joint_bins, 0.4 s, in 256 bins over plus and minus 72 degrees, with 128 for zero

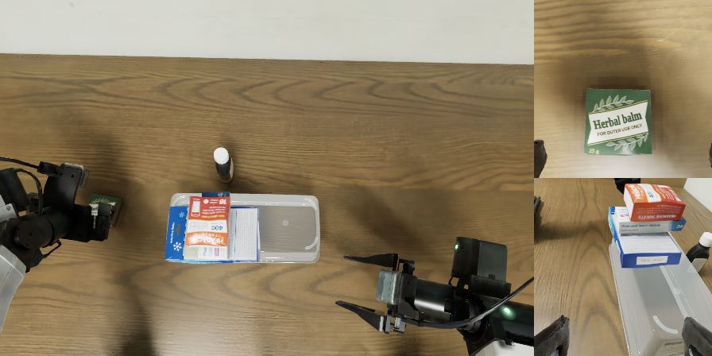R joints -10 63 37 -53 -72 -89, 198 -125 190, 23 92 -31, 97 -19 16, 66. L joints 25 86 53 -29 15 30, 329 364 94, 50 -4 -87, -12 -99 -3, 94. Camera 160 4 765, 34 1 -94, 3 -100 0

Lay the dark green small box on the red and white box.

128 128 128 128 128 128 176 130 131 128 131 129 130 255
